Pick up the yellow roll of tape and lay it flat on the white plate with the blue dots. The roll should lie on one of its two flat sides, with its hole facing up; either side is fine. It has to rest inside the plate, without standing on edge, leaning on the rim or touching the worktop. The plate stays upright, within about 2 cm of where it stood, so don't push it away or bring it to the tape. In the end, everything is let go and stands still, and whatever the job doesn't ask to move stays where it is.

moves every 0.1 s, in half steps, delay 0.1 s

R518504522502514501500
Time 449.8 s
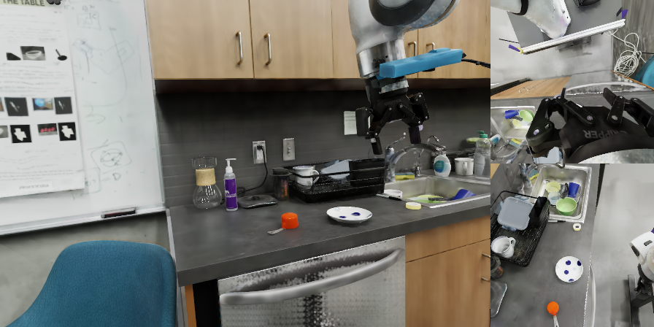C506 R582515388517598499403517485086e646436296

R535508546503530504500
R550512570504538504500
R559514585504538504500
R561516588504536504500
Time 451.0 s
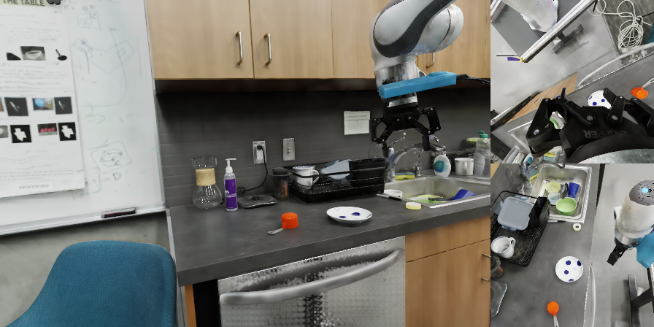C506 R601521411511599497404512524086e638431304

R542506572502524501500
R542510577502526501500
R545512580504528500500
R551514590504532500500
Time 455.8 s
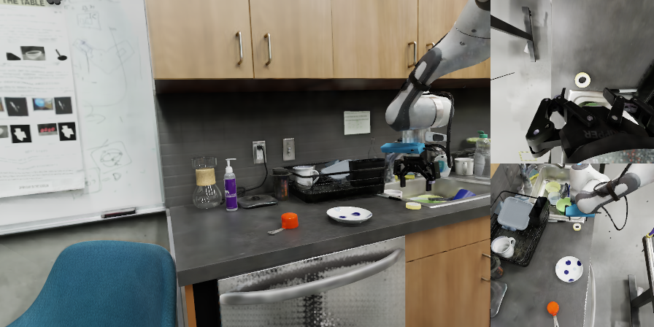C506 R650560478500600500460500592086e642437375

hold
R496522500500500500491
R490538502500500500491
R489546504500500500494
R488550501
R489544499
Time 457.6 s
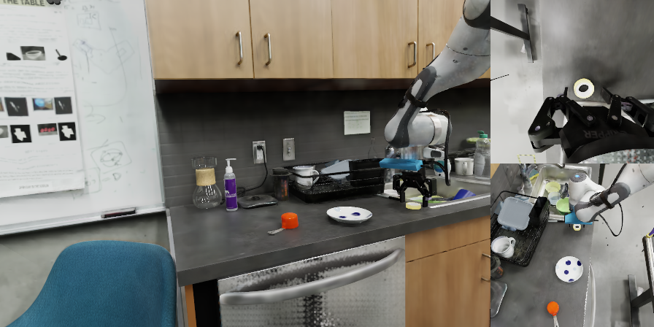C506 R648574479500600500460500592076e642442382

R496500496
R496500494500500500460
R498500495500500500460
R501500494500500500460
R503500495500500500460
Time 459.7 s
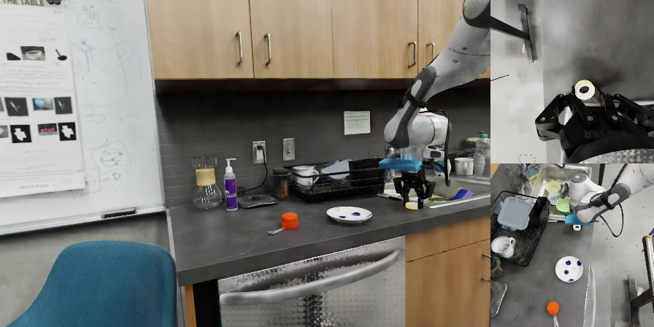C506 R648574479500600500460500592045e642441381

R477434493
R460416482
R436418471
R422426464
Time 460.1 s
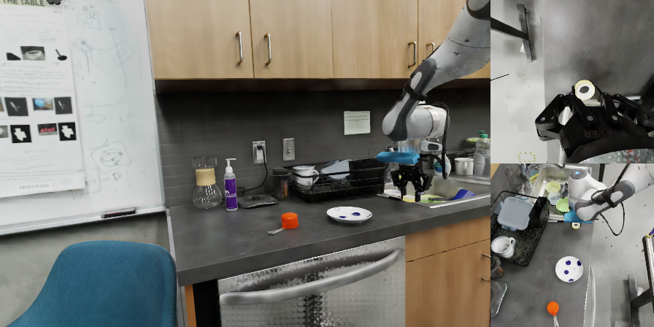C506 R645566479501600502460499592045e641439377

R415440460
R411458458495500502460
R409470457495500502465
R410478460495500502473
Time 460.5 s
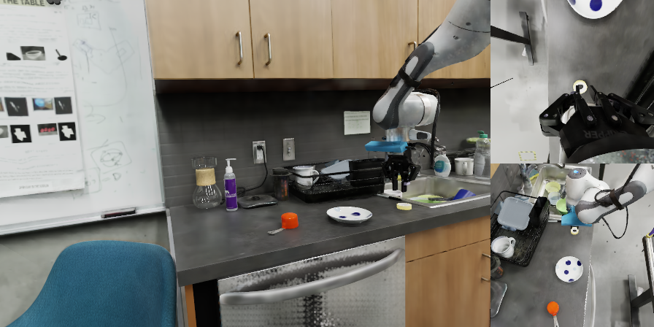C506 R631556475501600502460498592021e637434370

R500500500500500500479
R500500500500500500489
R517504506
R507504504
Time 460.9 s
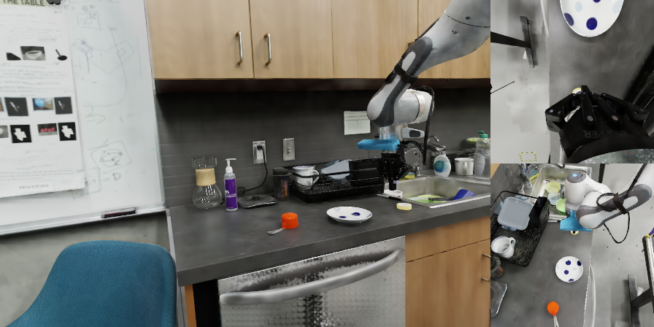C506 R627555473501600502461498592000e636433367

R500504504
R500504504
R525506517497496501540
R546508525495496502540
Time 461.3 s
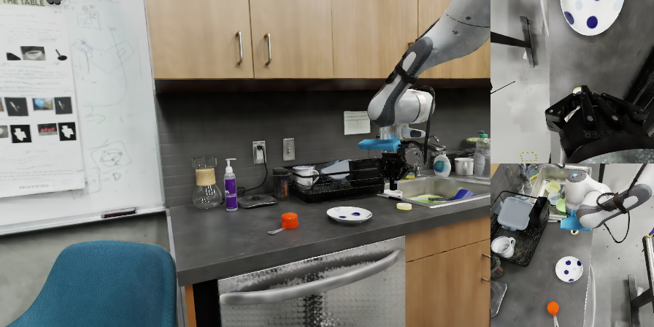C506 R627555473501600502461498592002e636433368

R548508528495496502540
R548520530495496502540
R535530528495496502540
R524536528495496502540
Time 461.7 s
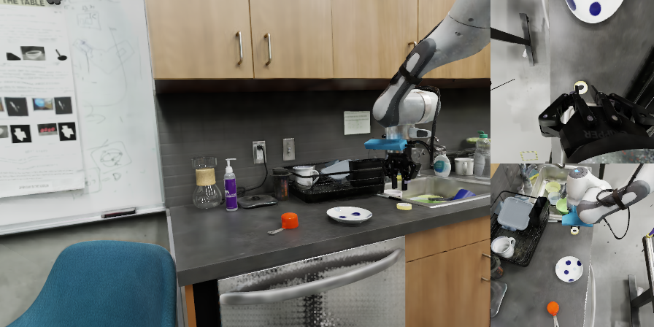C506 R634556475501600502461498592035e637434369

R520536528495494502540
R518532531496494503537
R518526531499494502528
R516524530499496502519
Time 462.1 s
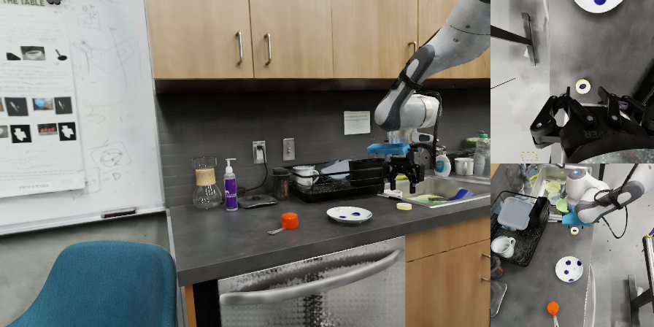C506 R637560475501600500461500592071e638435372

R515522528499496502510
R515522528
R515520528
R512516526
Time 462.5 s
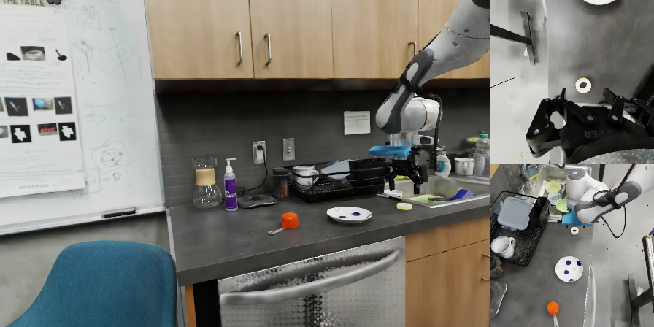C506 R638562476501600500461500592086e638436374

R508512524
R506510523
R505508522
R505508518
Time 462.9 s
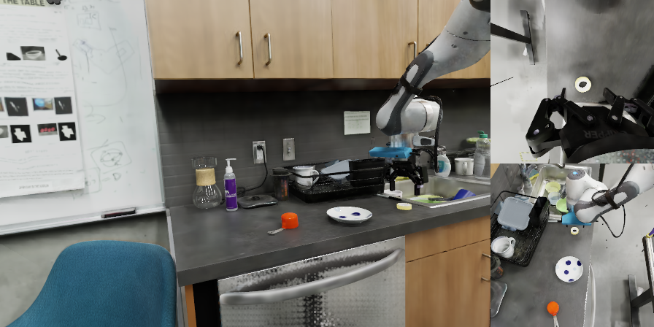C506 R639563478501600500460500592086e639437375

R503508513
R499504506
R496500500
R495498497
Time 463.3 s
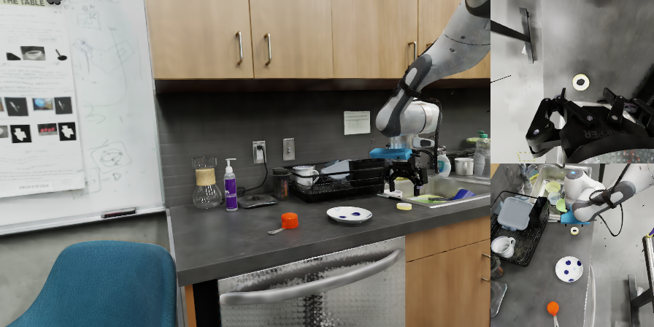C506 R641565480501600500459500591086e639439377

R494496495
R494496495
R496496494
R496496494
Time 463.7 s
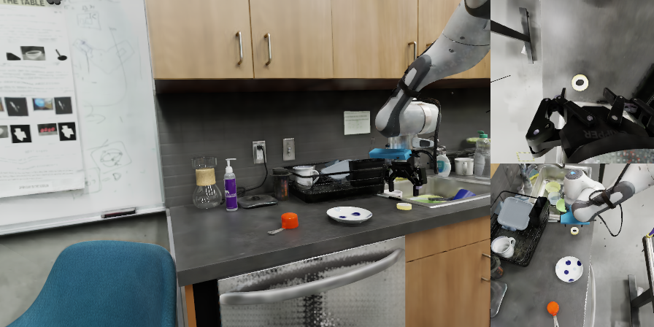C506 R640565480501600500459500591086e639439378

R499496493
R499496493
R499496493
R500496496
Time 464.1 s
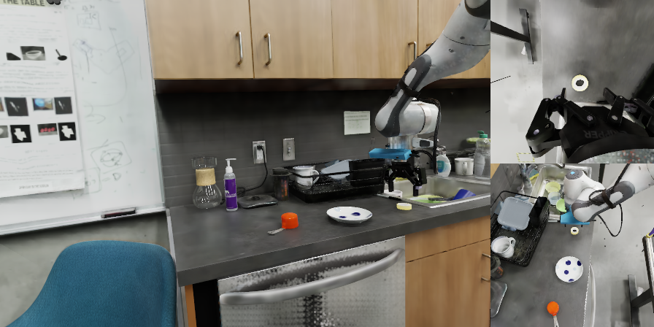C506 R640565480500600500459500591086e639439378

R500496496
R500496496
R499498497
hold
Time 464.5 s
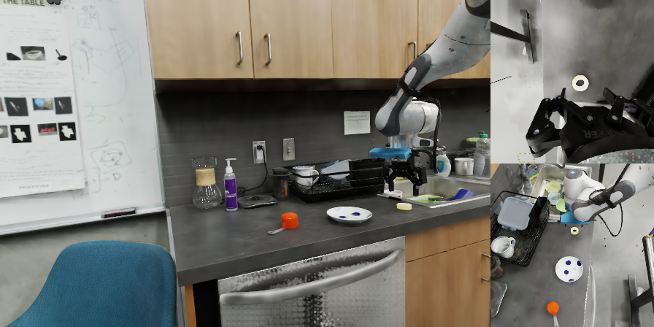C506 R640564480500600500459500591086e639439377

hold
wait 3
R501518494500500500491
R501530494500502500491
R503538495502502501493
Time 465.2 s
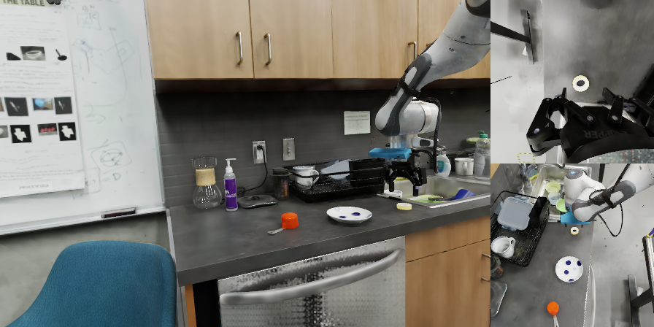C506 R640565479500600499459501591080e639439377

R502542501
R503540508
R504538511
R503534513
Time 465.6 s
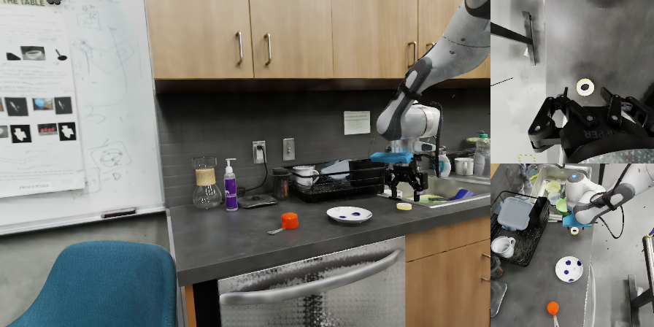C506 R640568477500600498459502591076e639439378

R504534515
R504532515
R503530517
R503524517
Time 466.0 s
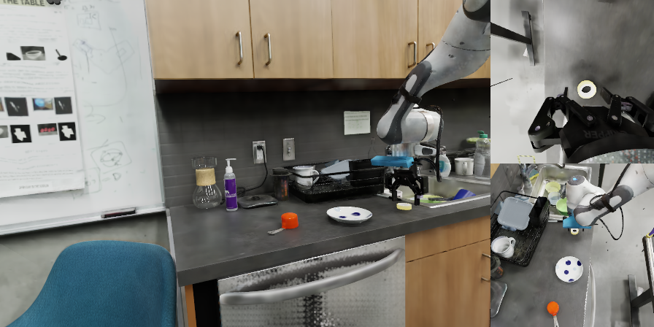C506 R640572476500600498459502591076e640440379

R503520517
R503516517
R503514517
R503512517
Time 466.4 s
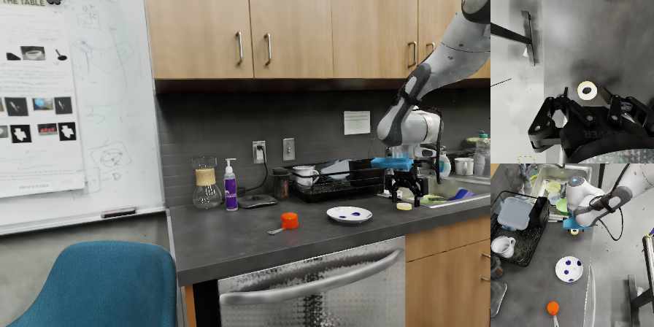C506 R640573476500600498459502591076e640440380

R503512517
R503512513503502499460
R505510509503502499460
R504504506501502498460
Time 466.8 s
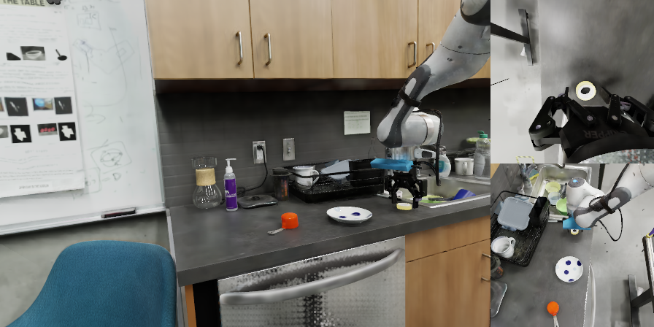C506 R640574478499600500460500591063e640441381

R504500506501502498460
R501496503500502500460
R500494500498500499460
R501494498498500499460
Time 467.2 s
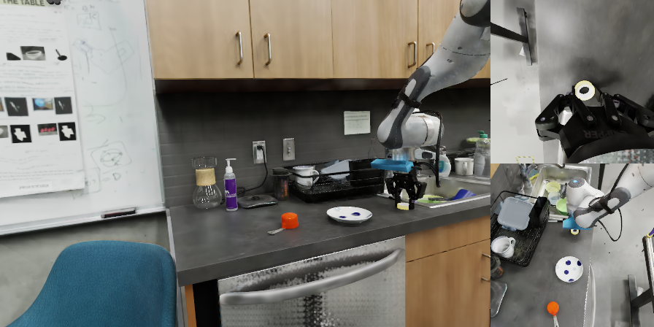C506 R640574478500600500460499592045e640441381

R501494498498500499460
R501494498
R501494498
R501494498
R501494498
R501494498
R501494498
R501496498
R500496496
R499498497
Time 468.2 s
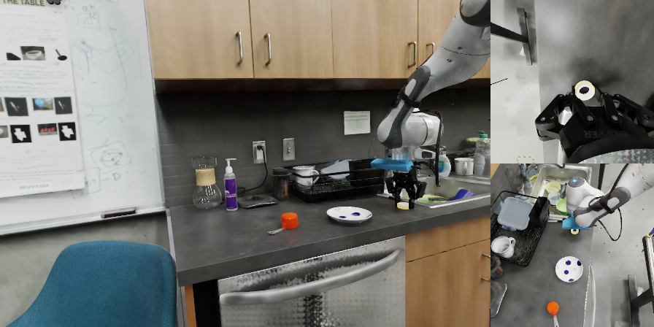C506 R640574478500600500460500592045e640441381

R499498497
hold
hold
R496476498
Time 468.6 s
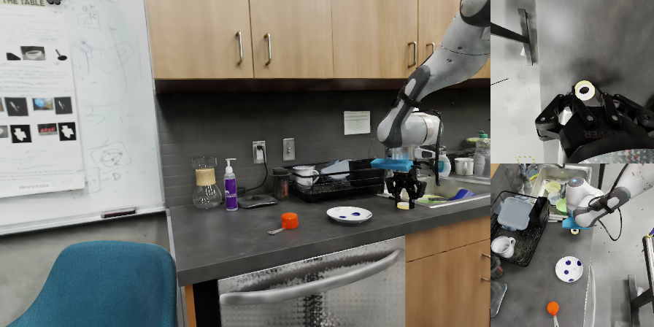C506 R640574478500600500460500592045e640441381

R493456496
R474428489
R455410482
R433416473
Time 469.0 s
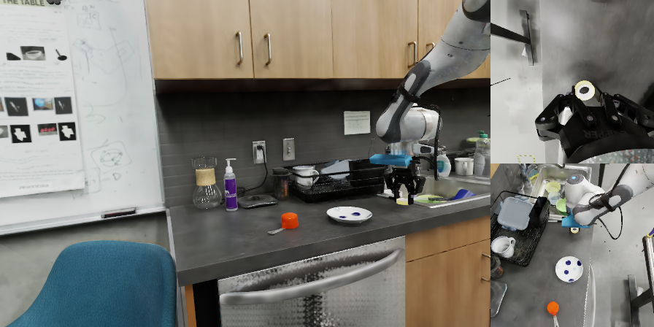C506 R639568478500600499460501592045e639439378

R418430466
R412448461
R434472463
R435484461
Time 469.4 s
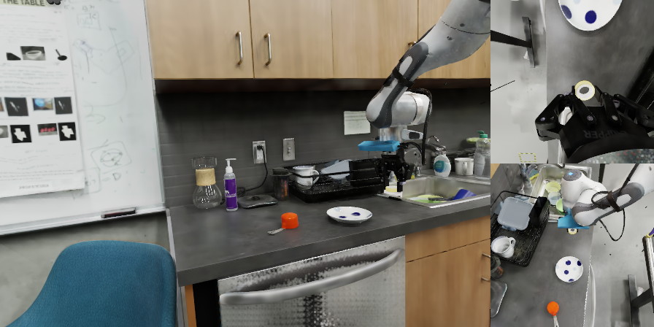C506 R625556475500600500460500591045e636435371

R431492459503502499490
R421494457
R434496463
R432498462
